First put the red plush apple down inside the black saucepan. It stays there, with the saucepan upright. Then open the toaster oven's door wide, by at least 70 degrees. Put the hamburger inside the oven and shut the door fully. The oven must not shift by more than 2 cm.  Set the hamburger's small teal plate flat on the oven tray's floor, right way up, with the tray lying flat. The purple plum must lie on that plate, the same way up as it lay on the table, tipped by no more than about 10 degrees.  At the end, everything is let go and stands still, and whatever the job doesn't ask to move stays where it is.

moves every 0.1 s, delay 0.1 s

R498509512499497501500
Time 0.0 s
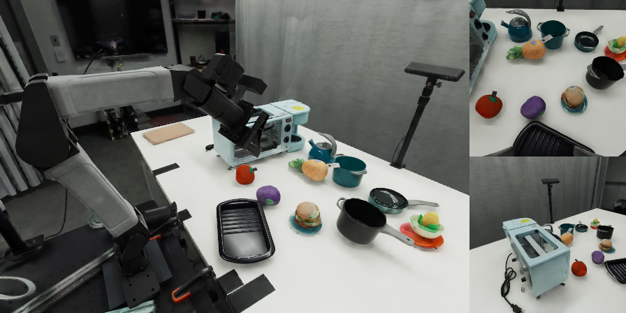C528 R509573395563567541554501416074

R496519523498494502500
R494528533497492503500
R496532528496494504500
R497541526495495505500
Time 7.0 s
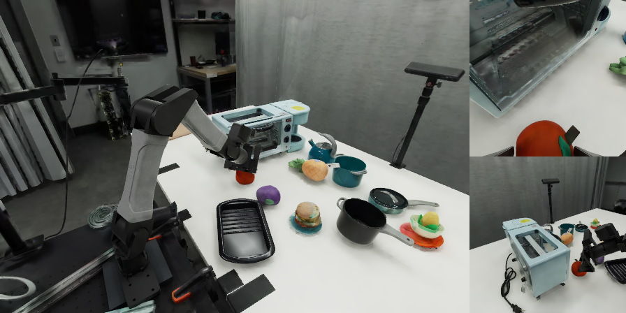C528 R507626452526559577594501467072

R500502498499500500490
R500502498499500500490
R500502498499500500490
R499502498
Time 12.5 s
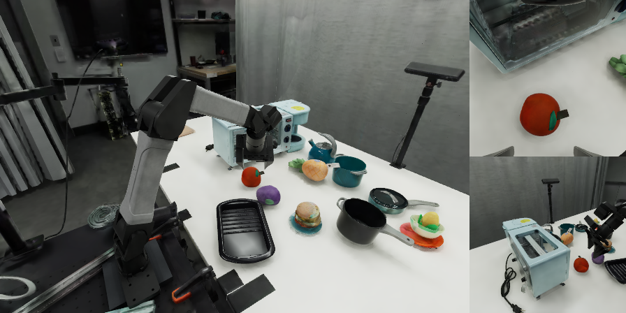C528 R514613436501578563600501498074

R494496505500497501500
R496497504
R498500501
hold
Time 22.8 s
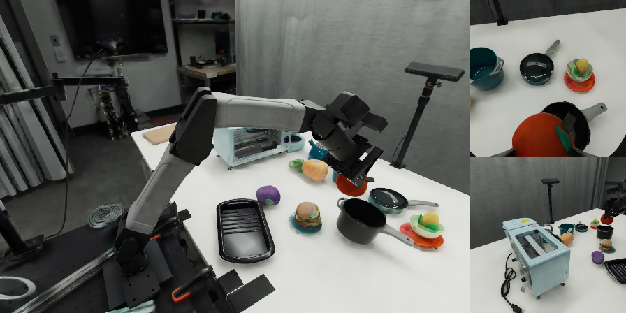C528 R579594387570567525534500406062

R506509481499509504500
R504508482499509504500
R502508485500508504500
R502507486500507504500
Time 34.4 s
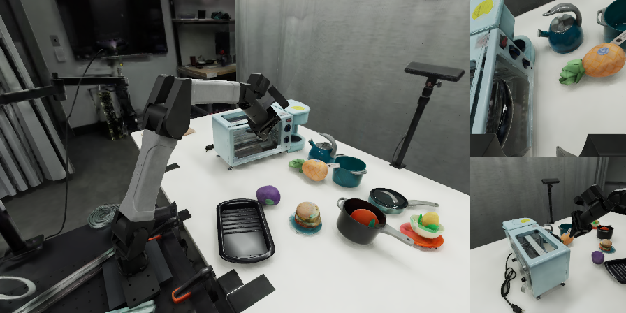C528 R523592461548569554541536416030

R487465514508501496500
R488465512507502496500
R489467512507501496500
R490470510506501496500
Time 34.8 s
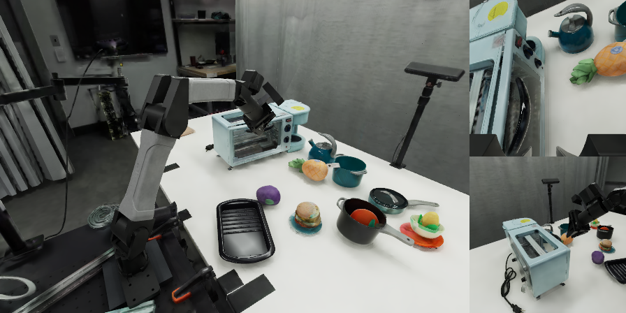C528 R520590465549567556542539418030

R491473508506501497500
R492474507505501497500
R492474507505501497500
R492475508505501497500
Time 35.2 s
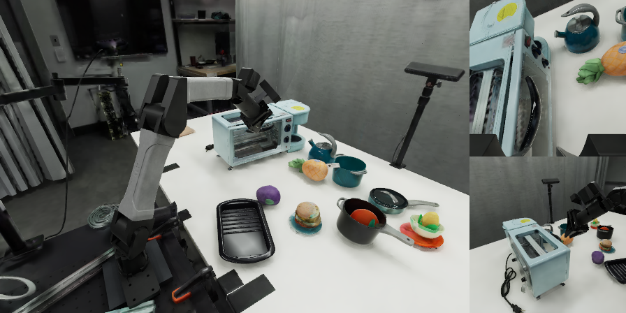C528 R518588467549566558542540419030

R493478505504501497500
R494481503504501498500
R496482501503501498500
R497482500503501498500
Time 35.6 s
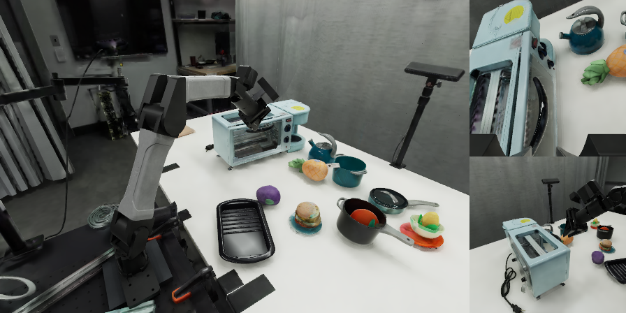C528 R517587469548565559542541419030

R497482500503501498500
R497483500503501498500
R497484500503501498500
R497484500503501498500
R498484499502501498500
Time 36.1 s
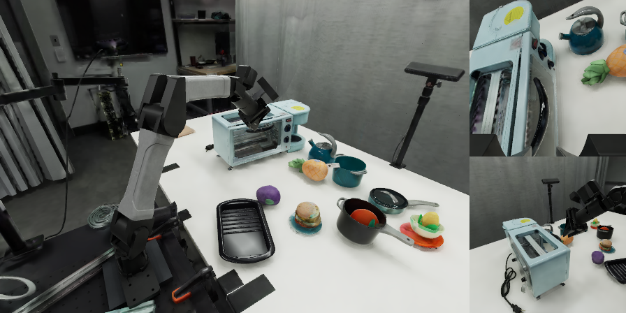C528 R516586469549565559542542419030

R499486498502500498500
R500490498
R500496499
R501502499
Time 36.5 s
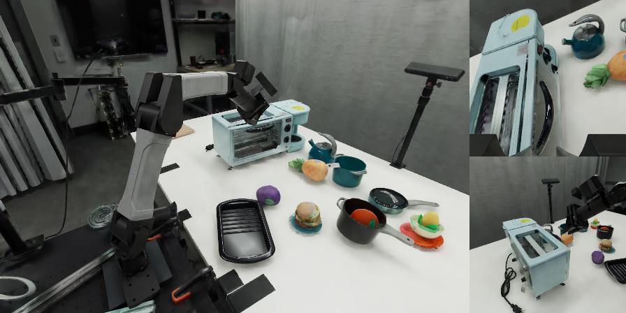C528 R516581469551562560542543420030

R501505500
R501505500
R501505500
R501505500
R501504500
R500504500
R500504500
R500504500
R513507504500501499500
R525509508500502498500
R534513515501502497500
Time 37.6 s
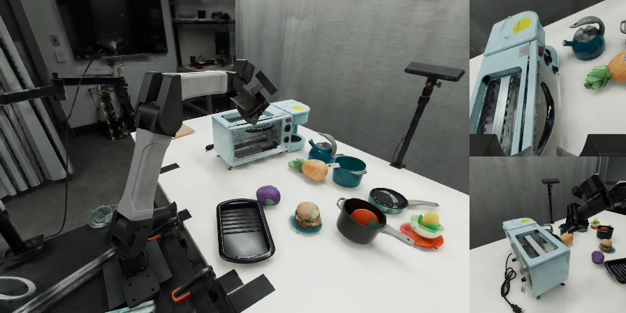C528 R517579470551560561543544421030

R540522515500502498500
R538531513498502498500
R533532513498502499500
R522526511
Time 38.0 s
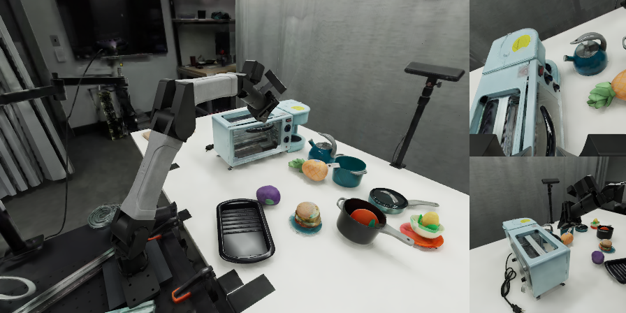C528 R528583475555557561542544421030

R511524511
R504524509498499499500
R502523508
R502527508
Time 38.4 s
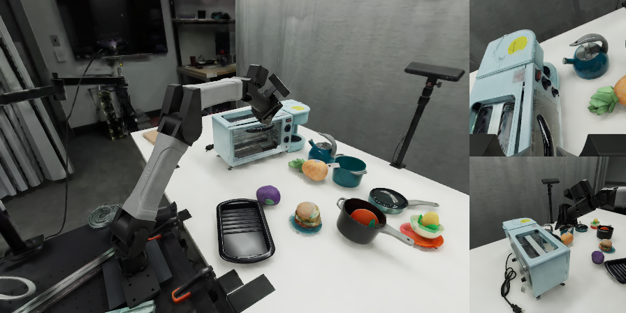C528 R531584477556555562542545421030

R501532507496500501500
R499537506496500502500
R498539505495500502500
R497539505495499502500
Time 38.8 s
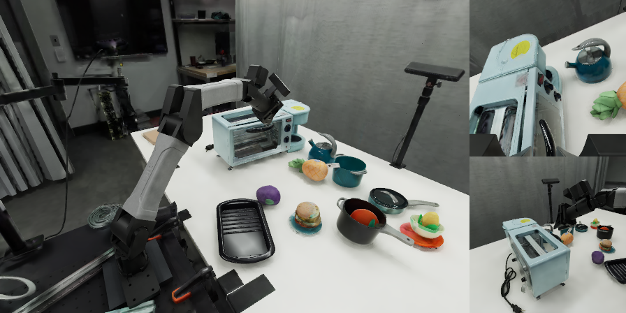C528 R531584479557554562543545422030

R497539505495500502500
R497539505495500503500
R497538504495500503500
R497537503495500503500
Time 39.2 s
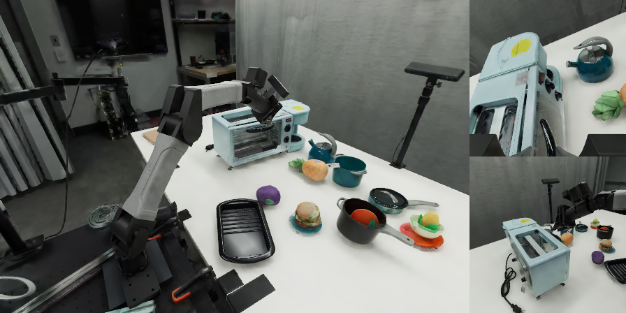C528 R531586480557553562543545422030

R498535502495500503500
R498534501495500503500
R498534501495500503495
R498534501495500503495
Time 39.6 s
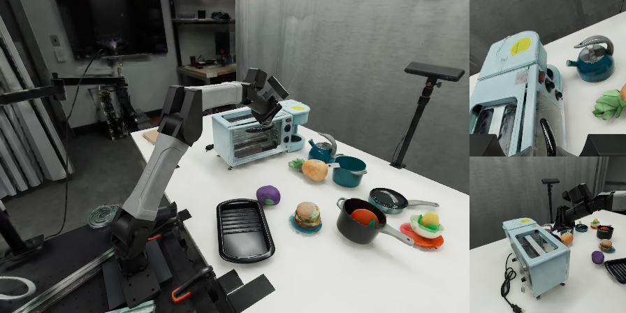C528 R531587480557553562543545422027

R497532500495500503490
R497522500496500502490
R499508500498500501490
R499502498499500501491
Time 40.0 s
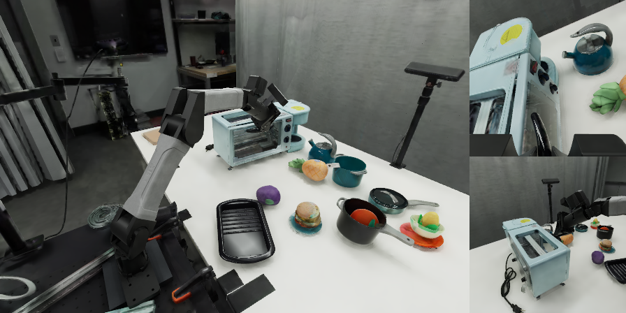C528 R530593480556557561542543420017

R499502498499500501495
R499502498499500501492
R499502498499500501495
R499502498499500501495
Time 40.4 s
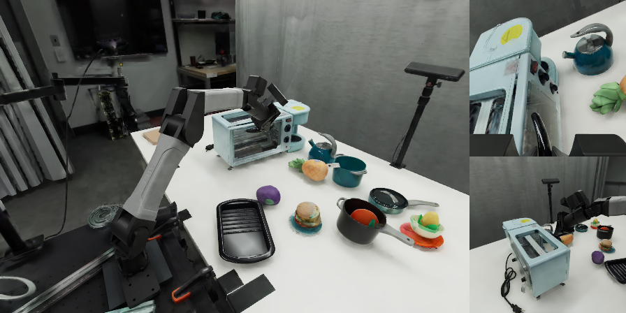C528 R530593480556556561542543420016

R499502498499500501505
R499502498
R499502498
R499502498
R499502498
R499502498
R499502498
R499502498
R499502498
R499502498
R499502498
R499502498
R499502498
R503503491
R508505484
R510509477501499504500
R515513468503498508500
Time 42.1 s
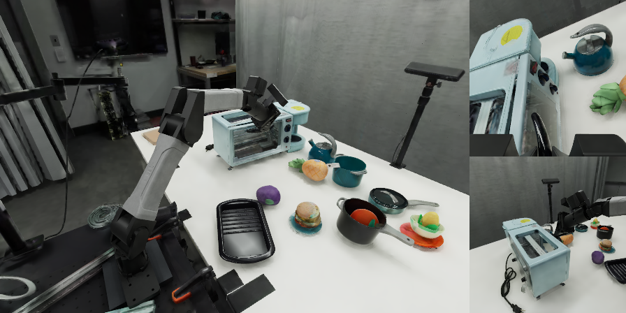C528 R531594479556555562543545422016

R517518462506496514500
R518523460508494519500
R516527463510493521500
R511527470513491521500
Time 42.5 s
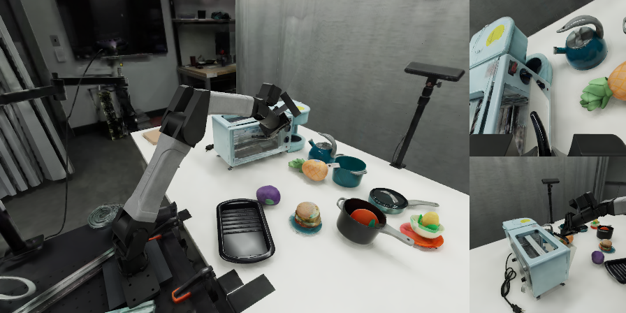C528 R538600467545559567537556426015

R507525480516489520500
R503520488519486520500
R500517494521485519500
R498517496522484519500
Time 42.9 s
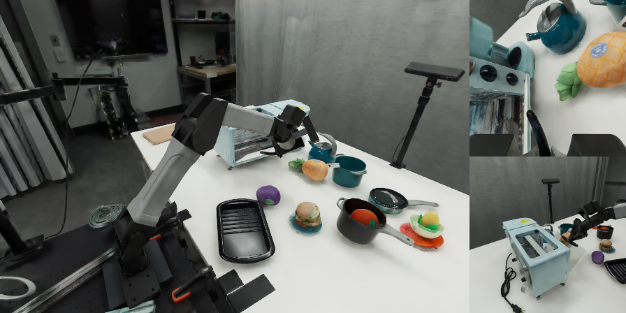C528 R543612457528559575527571435015

R497516498522484517500
R496514499523483516500
R494508502520483513500
R493501504517482510505
